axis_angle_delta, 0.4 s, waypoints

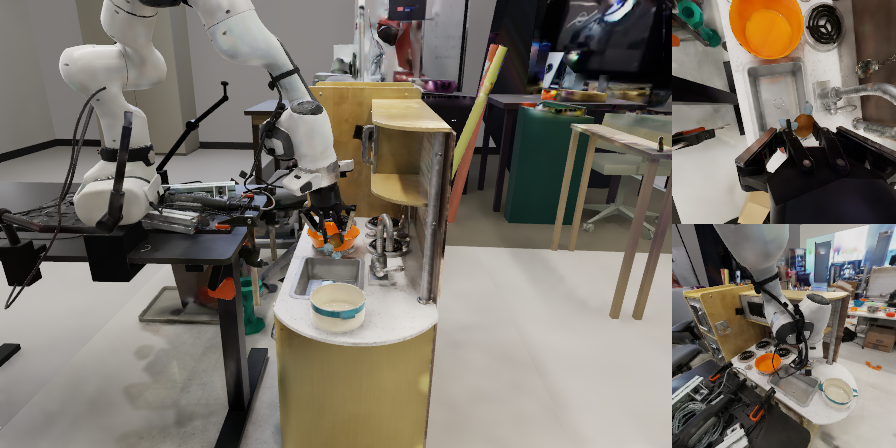R 565 -116 130, 15 24 -96, 98 -13 12, 38. Camera 664 -1162 564, -8 93 -35, 100 9 0

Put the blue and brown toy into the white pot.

position: 3.1 -14.0 -1.4; rotation: -0.55 0.79 -0.28 9.2; gripper: 0.0
